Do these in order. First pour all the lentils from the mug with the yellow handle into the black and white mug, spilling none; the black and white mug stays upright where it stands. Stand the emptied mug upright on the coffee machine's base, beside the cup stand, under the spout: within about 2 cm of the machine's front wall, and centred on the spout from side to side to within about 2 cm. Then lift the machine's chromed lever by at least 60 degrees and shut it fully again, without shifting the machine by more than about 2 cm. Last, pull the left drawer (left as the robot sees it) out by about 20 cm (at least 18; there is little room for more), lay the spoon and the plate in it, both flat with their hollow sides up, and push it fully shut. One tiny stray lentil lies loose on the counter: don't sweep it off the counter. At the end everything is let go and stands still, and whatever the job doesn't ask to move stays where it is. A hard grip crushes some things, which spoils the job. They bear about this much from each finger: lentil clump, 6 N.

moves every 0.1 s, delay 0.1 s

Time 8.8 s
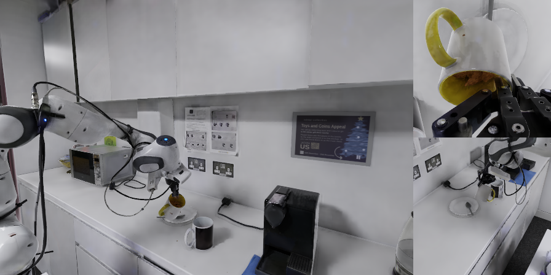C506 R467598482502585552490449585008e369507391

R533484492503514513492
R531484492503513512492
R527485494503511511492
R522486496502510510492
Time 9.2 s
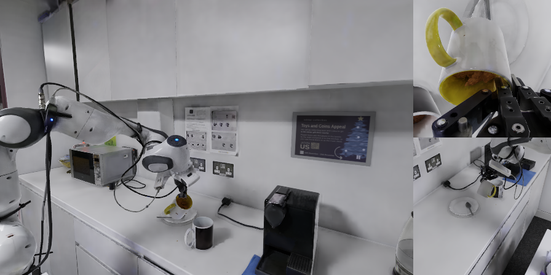C506 R477597478501584554506446584008e373508394

R519486497502508509492
R515486499502507508492
R510486500502505507492
R508486500502505507492
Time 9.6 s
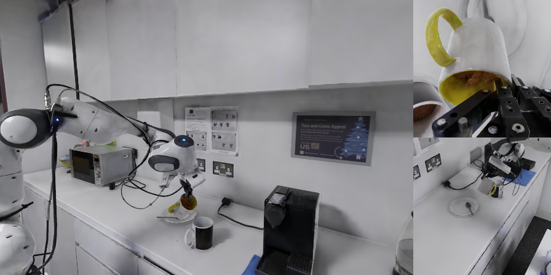C506 R482596477501584554514446583008e375509397

R508486499502504506492
R508486498502504506492
R508486498502504506492
R507486498502504506492
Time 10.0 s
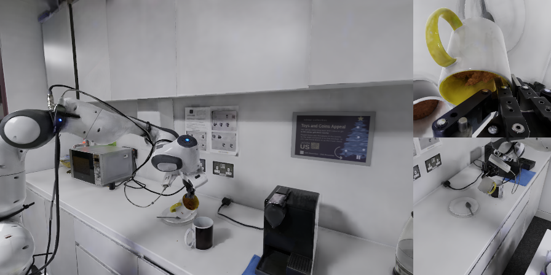C506 R484596476500584554519447582008e377509398

R504487500502503505492
R502487501502502505492
R500487502502501504492
R499487502502501504492
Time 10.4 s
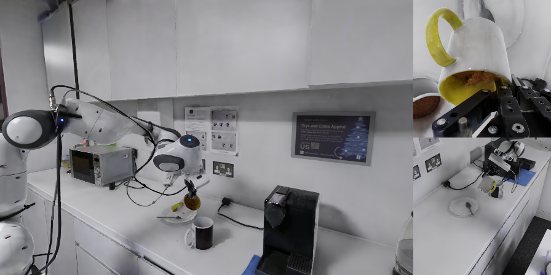C506 R486596476500584555521447582008e378510399

R499487501502501504492
R498487501502501504492
R499488500502501503492
R499492500
